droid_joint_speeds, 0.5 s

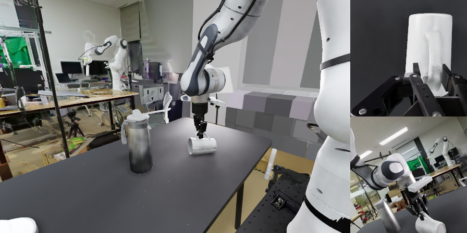R joints -11 19 -7 -129 1 146 -77, 510 -173 97, -3 -4 -100, -85 53 0, 34. Camera 20 426 430, 71 -63 -30, -66 -75 0

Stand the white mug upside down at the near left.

[-0.54, 0.05, 0.34, 0.02, 1.04, -0.14, -1.09, 0.62]
